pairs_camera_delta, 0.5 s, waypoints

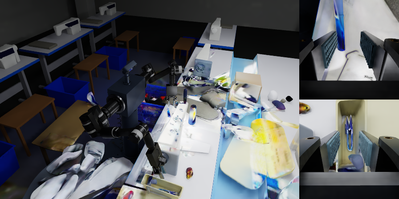R 77 439 1324, 32 84 43, -36 53 -77, 30. L 195 46 2032, 3 83 56, 100 -5 2, 35. Base. Camera 1285, 0 -83 -56

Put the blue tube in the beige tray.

R: position x=+0 y=+0 z=+0 rotation rx=-0.2 ry=-0.5 rz=+0.0 grip=+1 | L: position x=-19 y=+18 z=-5 grip=+2 | base forward=+0 left=+0 turn_left=-0.1
